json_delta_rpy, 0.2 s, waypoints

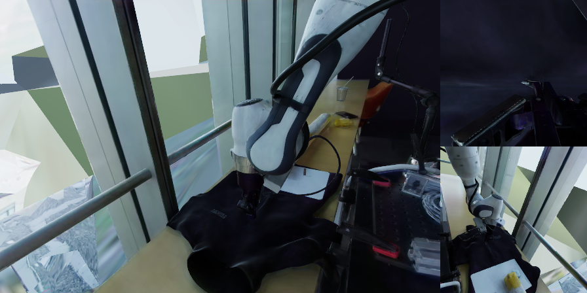R 583 125 56, 0 2 -100, -7 100 2, 8. Camera 339 569 519, 55 -73 -41, -82 -57 -9

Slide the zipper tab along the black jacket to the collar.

{"arm": {"position": {"x": -2.9, "y": 37.0, "z": -1.0}, "rotation": {"roll": -0.8, "pitch": -0.1, "yaw": -1.1}, "grip": 0.01}}
